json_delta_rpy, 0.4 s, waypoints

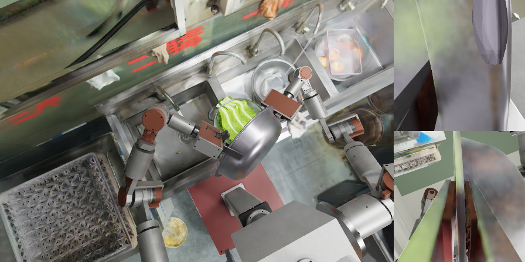R 388 -223 202, -44 89 -9, -87 -39 31, 5. L 349 -10 430, -79 -59 -17, -40 29 87, 17. Camera 401 123 1179, 11 -6 -99, -45 -89 0

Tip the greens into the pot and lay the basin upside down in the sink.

{"right": {"position": {"x": -8.0, "y": 9.6, "z": -3.0}, "rotation": {"roll": -0.2, "pitch": -0.5, "yaw": 0.0}, "grip": 0.00}, "left": {"position": {"x": -1.8, "y": -2.5, "z": 6.5}, "rotation": {"roll": 3.1, "pitch": 0.0, "yaw": -0.4}, "grip": 0.02}}
